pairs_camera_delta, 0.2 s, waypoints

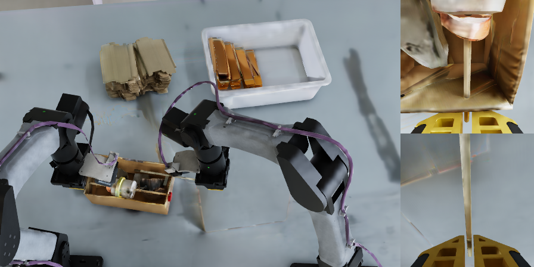R 41 113 1090, 16 55 82, 16 -83 53, 3. L -275 108 1080, 5 52 85, -13 85 -52, 3. Camera 1053, 0 -52 -85

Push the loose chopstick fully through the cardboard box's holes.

R: position x=-57 y=-13 z=+2 rotation rx=+2.1 ry=-8.1 rz=+4.4 grip=-3 | L: position x=+7 y=+2 z=+0 rotation rx=-0.9 ry=+1.9 rz=-0.6 grip=-3
